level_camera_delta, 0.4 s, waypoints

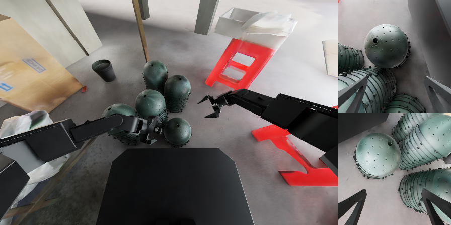R 221 530 324, -78 62 -11, -49 -49 72, 98. L -69 521 178, 56 82 10, -22 27 -94, 98. Base. Camera 771, 0 87 50, 100 0 0

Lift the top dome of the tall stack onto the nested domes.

done
